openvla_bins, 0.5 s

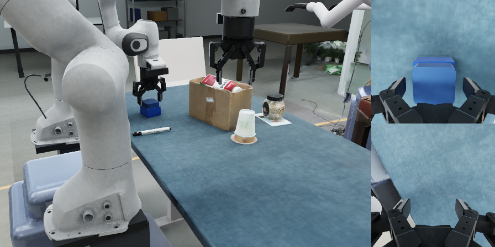R 125 -112 853, -1 92 38, 100 0 3, 68. L -149 -91 1417, 0 92 39, -82 22 -53, 85. Camera 518, 1 -92 -38

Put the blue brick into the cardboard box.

128 128 128 128 128 128 205 127 128 127 128 128 128 243
